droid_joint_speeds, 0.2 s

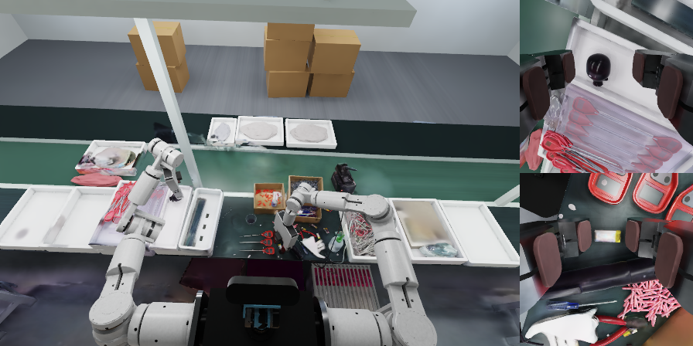R joints -2 88 143 64 -71 55 -61, 452 -111 17, -2 6 -100, 91 41 0, 50. L joints -154 -75 126 -76 -37 115 38, 678 468 230, 20 8 -98, -92 -33 -22, 82. Camera -80 15 1358, 62 0 -78, 3 -100 2

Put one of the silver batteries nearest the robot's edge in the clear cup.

[-0.01, 0.00, -0.01, -0.01, 0.00, -0.01, 0.00, 0.51, 0.00, 0.00, 0.00, 0.00, 0.00, 0.00, 0.00, 0.19]
